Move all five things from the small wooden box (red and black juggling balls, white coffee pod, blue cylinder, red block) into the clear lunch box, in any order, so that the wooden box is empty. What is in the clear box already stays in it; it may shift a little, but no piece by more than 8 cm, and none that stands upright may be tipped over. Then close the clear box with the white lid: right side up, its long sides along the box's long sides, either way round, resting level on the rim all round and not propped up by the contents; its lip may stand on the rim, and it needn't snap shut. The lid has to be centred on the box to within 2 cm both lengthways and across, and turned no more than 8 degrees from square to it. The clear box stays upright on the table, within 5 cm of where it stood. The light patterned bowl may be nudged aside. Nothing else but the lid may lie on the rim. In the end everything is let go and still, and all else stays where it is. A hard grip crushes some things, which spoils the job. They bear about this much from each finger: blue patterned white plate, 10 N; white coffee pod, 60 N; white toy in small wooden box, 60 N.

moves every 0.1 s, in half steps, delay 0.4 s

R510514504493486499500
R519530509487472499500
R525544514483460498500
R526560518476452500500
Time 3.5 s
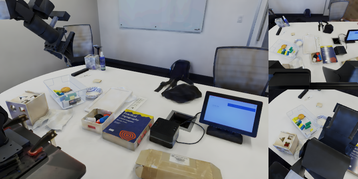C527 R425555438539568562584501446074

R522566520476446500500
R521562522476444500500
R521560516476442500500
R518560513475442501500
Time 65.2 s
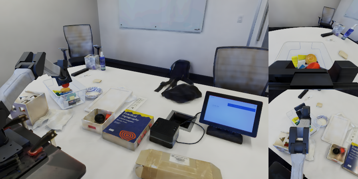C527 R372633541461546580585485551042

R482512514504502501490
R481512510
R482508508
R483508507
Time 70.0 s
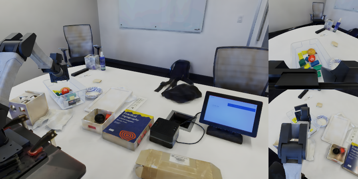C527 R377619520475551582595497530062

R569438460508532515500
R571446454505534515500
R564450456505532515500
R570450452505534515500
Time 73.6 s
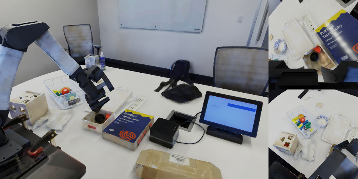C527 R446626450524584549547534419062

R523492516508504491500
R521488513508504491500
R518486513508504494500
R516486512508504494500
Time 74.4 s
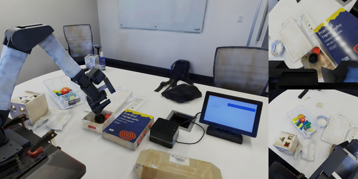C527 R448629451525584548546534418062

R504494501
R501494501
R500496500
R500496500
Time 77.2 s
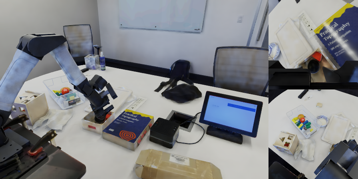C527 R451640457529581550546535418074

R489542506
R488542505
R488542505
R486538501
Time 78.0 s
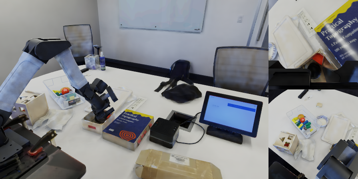C527 R451645459529581551546535418074

R486530498
R487526496
R490516496
R499504499
hold
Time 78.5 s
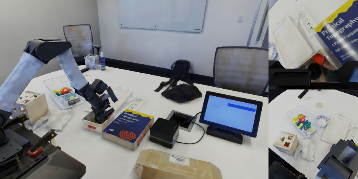C527 R451647460529581551546535418074

hold
R500500500501500499493
R500500500501500499493
R500500500500500500487
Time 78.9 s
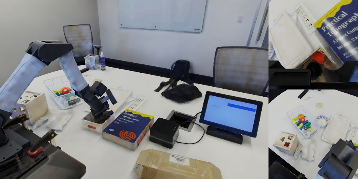C527 R449649459528582550546534418074

R497502497499500501487
R496502496499500501487
R497502497499500501487
R497502497499500501487
R497502497499500501487
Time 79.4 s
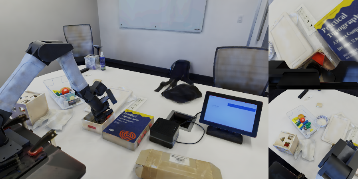C527 R449649460529582550546534418056

R497502497499500501487
R497502497499500501493
R497502497499500501493
R497502497499500501493
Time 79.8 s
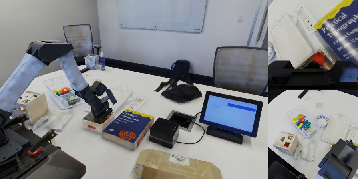C527 R449649460529582550546535418046

R498502496
R498502496
R497502497
R497502497
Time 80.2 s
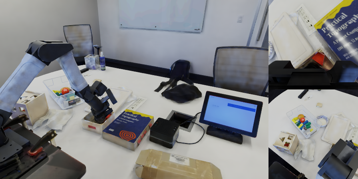C527 R449649460529582550546534418046

R498502496
R497502497
R497502497
R497502497
R497502497
R497502497
R497502497
R497502497
R494476495
R490450491
R487442491
R490434493
R499428507
R503426511507500495490
R502420513507500495490
R501416511507500495490
R497396527507498493490
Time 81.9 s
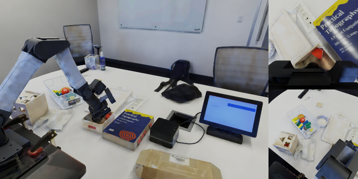C527 R447646457526584547544533417046

R495380541509496490490
R479386556509494490490
R470396570511492488490
R464408573509492487490
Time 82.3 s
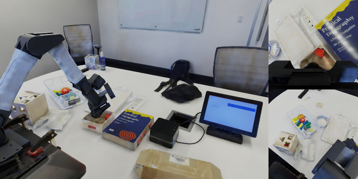C527 R446638457526584547544533417046

R458420570509492487490
R458424570509494487490
R461420573511494485490
R483424560512498487490
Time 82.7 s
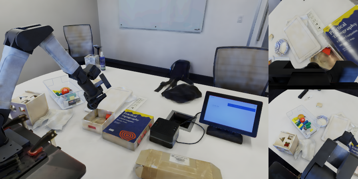C527 R440628464524584549549533419046

R481430560512498487490
R474438562509496487490
R464444567508494488490
R452442578509492487490
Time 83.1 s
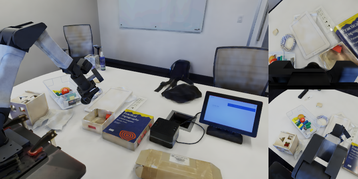C527 R429624472523584549555530422046

R450446576508492488490
R451456572507492490490
R474472549504496493490
R471482547501498493490
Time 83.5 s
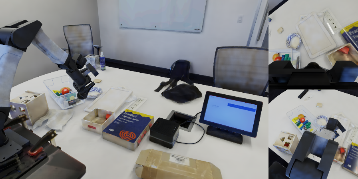C527 R422620479524583550560528425046

R466488547500496492490
R454484560501494490490
R460482550504494493490
R460482553504494493490
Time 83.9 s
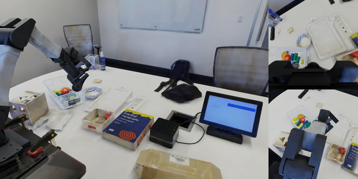C527 R413614490523581554566528430046

R463486553504494493490
R457488566502494491490
R466488550504496493490
R457490550504494493490
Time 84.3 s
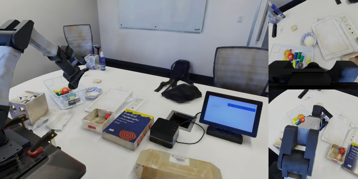C527 R405613497523581555570525434046

R456492552502492491490
R451494566504492490490
R444496571504488490490
R440498567502486489490
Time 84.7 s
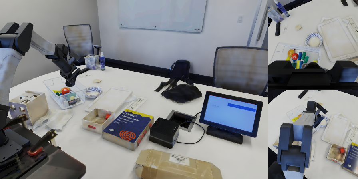C527 R397613505523580556574523437046

R442498564499486489490
R452520556499490489490
R459540546499490489490
R465556536498492490490
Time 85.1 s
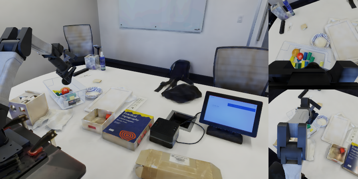C527 R388613514522579558578521442046

R480574522497494492490
R492576515498498493490
R499566510
R504538520508500497490
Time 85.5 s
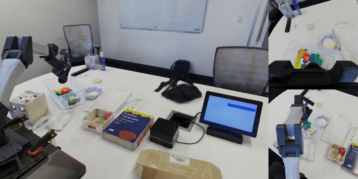C527 R378617524521577560582519447046

R499524531514500496490
R498518538518500498490
R498520538517500499490
R496522537517500499490
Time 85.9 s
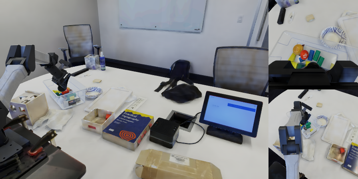C527 R376632522521581554583514446046

R495514539517500499490
R494500543520500499490
R494490546520500499490
R495488544520500499490
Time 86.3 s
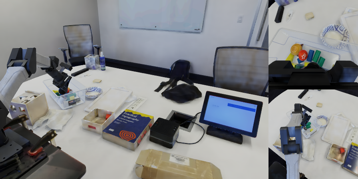C527 R376637523522581555583514446046

R495490544520500499490
R496496537517500499490
R497496533517500499490
R499494531516500501490
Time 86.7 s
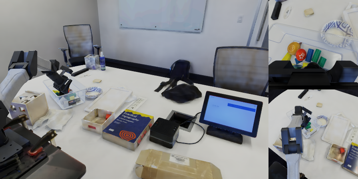C527 R375642523522581555583514446046

R499494528514500499490
R499496526511500499490
R499496526511500499490
R499496526511500499490
